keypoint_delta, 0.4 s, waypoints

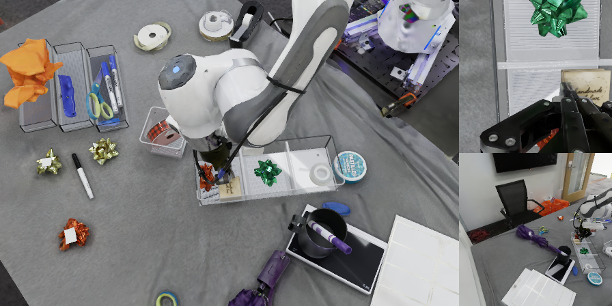R 1 823 359, 25 96 -9, 6 -11 -99, 0. Camera 863, 0 89 45, 100 0 0

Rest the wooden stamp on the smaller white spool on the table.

R507457495485507542503495458
